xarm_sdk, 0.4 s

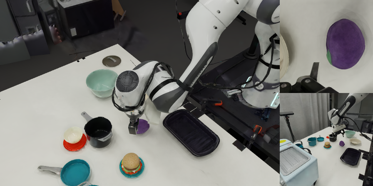R 558 -219 109, -26 -22 -94, 70 62 -34, 88. Camera 949 299 910, -44 -56 -70, -78 62 0
arm.set_servo_cartesian([557.8, -219.1, 108.6, -159.9, -0.5, 131.2])
arm.set_gripper_position(850)

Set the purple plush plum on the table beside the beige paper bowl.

arm.set_servo_cartesian([556.4, -218.2, 110.6, -160.3, -0.6, 131.1])
arm.set_gripper_position(849)
